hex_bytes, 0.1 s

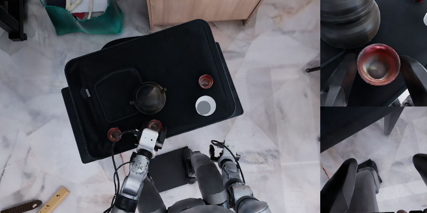R 249 1219 -34, 1 88 47, 99 4 -10, 69. L -16 1004 51, 29 55 78, 95 -6 -31, 48. Camera 1748, 0 99 12, 100 0 0

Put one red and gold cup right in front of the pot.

8008008008008008000007FC81E8097F280C7FD76B
